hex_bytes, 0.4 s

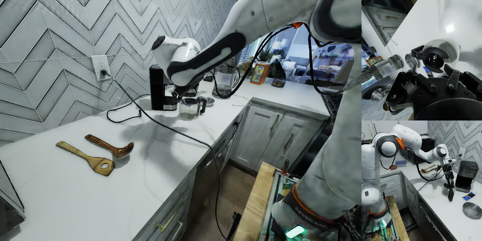R 69 296 716, 44 79 43, -74 59 -32, 88. Camera 411, 3 53 85, 100 -6 0

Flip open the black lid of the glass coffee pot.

8177BB80D8147FA81C000
